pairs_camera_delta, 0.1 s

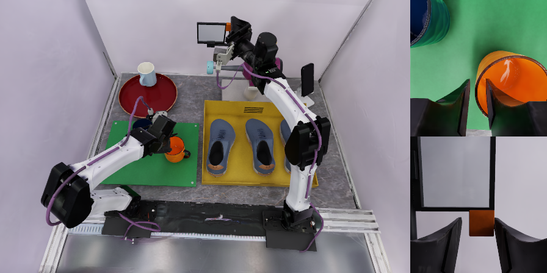R 94 -392 783, -65 -71 26, 0 -35 -94, 47. L -173 43 908, -5 -7 100, 100 -5 5, 22. Camera 903, 2 -50 -86

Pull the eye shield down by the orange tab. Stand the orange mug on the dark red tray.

R: position x=+1 y=+0 z=-2 rotation rx=+0.0 ry=+0.1 rz=+0.0 grip=-25 | L: position x=+0 y=-1 z=-1 rotation rx=+0.3 ry=-0.3 rz=+0.2 grip=-22
